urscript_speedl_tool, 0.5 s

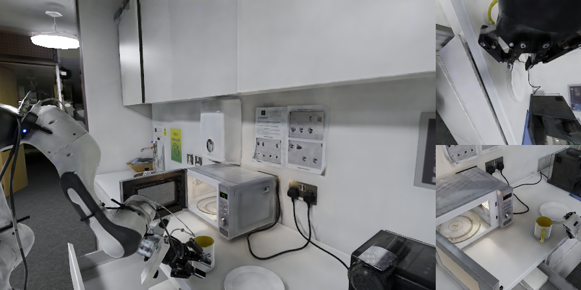R -42 490 691, 87 49 2, 49 -87 1, 38. Camera 561, 0 13 99, 100 0 0

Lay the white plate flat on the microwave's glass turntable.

speedl(in_tool([0.000, -0.001, 0.008, -0.02, 0.02, -0.02]), a=5)
rq_move(144)
